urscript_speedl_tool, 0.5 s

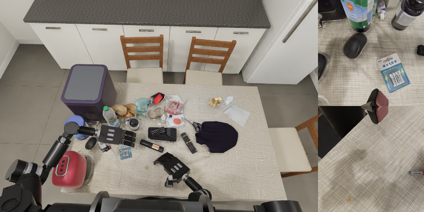R 54 1294 145, -89 39 -23, 12 69 71, 113, tips -36 86 166, 54 205 223, 50 232 198, 51 252 166. L -306 1239 357, 22 67 -71, -62 -47 -63, 115, tips -32 -93 163, 50 -213 208, 42 -241 185, 42 -259 153. Camera 1371, 0 88 47, 100 0 0

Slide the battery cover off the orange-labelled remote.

speedl(in_tool([-0.033, 0.001, 0.001, 0.00, 0.00, 0.00]), a=5) # right
rq_move(10) # right
set_thumb([0.000, 0.000, 0.000]) # right
set_index([0.000, 0.000, 0.000]) # right
set_middle([0.000, 0.000, 0.000]) # right
set_ring([0.000, 0.000, 0.000]) # right
speedl(in_tool([0.000, 0.000, 0.000, 0.00, 0.00, 0.00]), a=5) # left
rq_move(16) # left
set_thumb([0.000, 0.000, 0.000]) # left
set_index([0.000, 0.000, 0.000]) # left
set_middle([0.000, 0.000, 0.000]) # left
set_ring([0.000, 0.000, 0.000]) # left
